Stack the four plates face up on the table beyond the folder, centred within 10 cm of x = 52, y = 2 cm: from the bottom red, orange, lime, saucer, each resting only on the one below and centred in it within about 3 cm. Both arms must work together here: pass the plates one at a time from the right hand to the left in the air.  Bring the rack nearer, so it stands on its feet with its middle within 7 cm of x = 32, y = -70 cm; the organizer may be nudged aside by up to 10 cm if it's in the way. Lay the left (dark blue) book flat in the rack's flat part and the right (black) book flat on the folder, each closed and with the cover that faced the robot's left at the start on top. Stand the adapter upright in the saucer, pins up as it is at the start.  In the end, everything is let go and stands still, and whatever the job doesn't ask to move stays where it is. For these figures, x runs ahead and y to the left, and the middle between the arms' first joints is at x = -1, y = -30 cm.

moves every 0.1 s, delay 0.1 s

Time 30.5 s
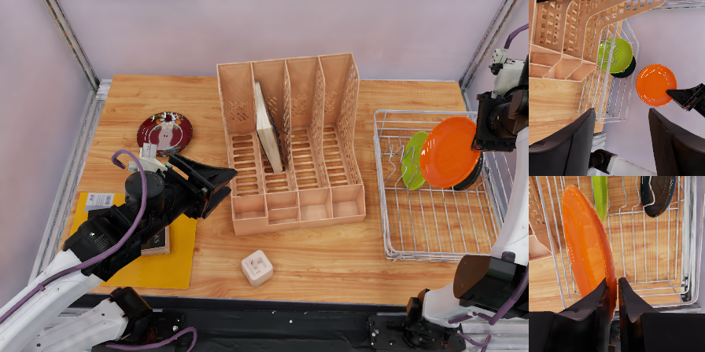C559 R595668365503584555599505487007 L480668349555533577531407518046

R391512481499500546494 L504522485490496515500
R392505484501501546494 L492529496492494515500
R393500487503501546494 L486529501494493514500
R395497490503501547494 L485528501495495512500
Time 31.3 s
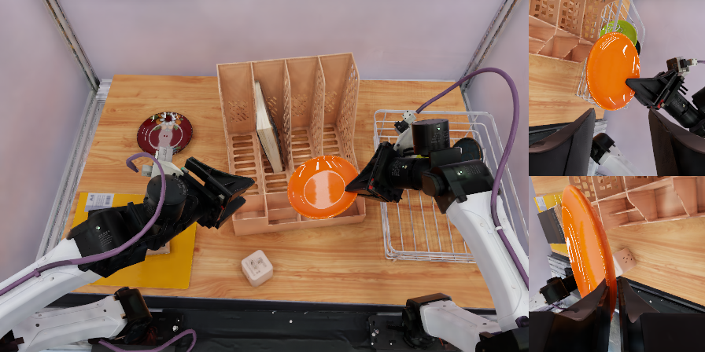C559 R536686353442566548570570487007 L485667343554541574536410524046

R454475506505503527494 L491522499496498509500
R472473507505502519494 L494518499497499507500
R483474504505501514494 L496513499498500505500
R490478501505500509494 L498509499499500503500
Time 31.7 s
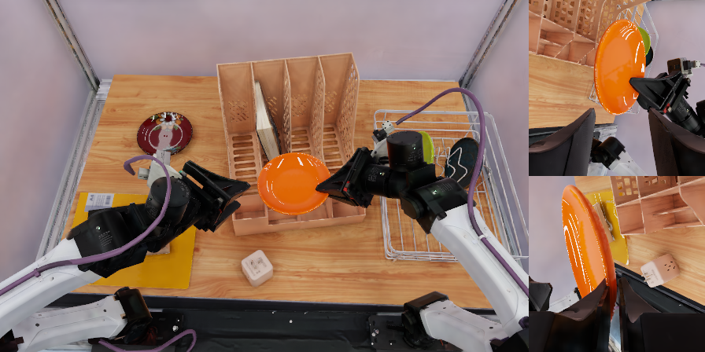C559 R524686354432553550554583486007 L483670343549545574540413527046

R493483498504499507494 L499506499
R494486496503498506494 L500504500
R494487496502498505494 L501502500
R494489495502498504494
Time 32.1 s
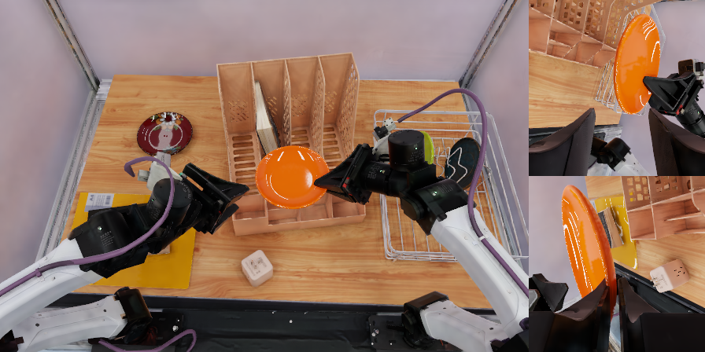C559 R523683356430549553551585487007 L483673343548548574542414528046

R495492496501498503494
R497495497 L501498500
R499498499 L501498500
L501498500
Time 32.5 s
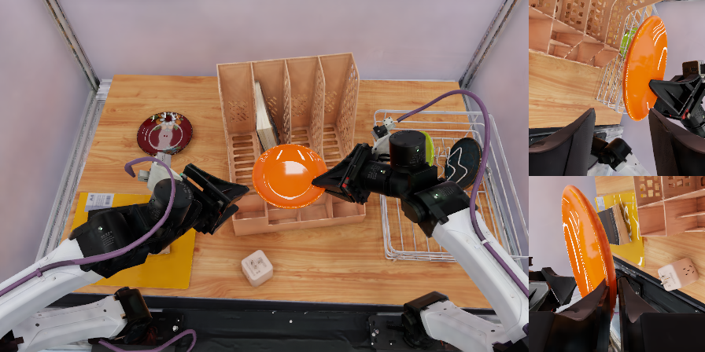C559 R522681354428546552548587489007 L482673343548548574543414528046

L501498501
L502498501
L502498501
L501498500
L501497500
hold
